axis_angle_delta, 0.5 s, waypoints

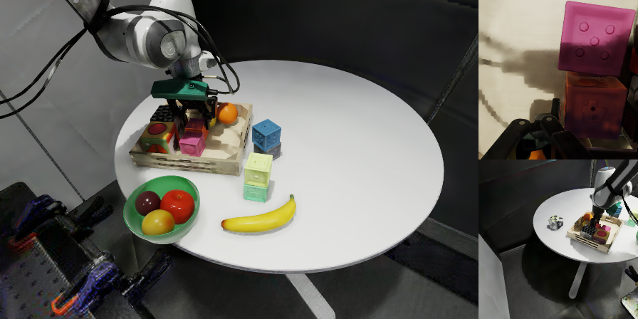R 612 79 50, 0 0 -100, -47 88 0, 63. Camera 214 -417 498, 55 47 -69, 62 -79 -4

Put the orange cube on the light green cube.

position: 0.0 0.1 0.1; rotation: 0.92 -0.12 -0.38 0.7; gripper: 1.9
